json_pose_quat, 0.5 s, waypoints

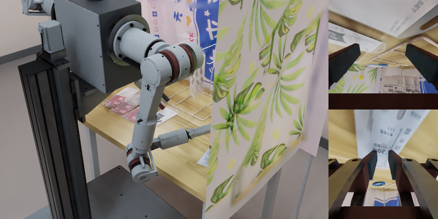R 388 -262 24, 41 35 -84, -57 82 7, 21. L 427 125 16, 35 -66 -66, 84 54 -9, 78. Camera -716 -1126 1104, 56 62 -55, 74 -67 0
{"right": {"position": [0.388, -0.262, 0.024], "rotation": [0.256, -0.275, 0.920, 0.115], "gripper": 0.021}, "left": {"position": [0.427, 0.125, 0.016], "rotation": [0.340, 0.421, 0.808, -0.232], "gripper": 0.078}}

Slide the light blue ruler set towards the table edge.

{"right": {"position": [0.385, -0.259, 0.022], "rotation": [0.257, -0.271, 0.921, 0.113], "gripper": 0.022}}
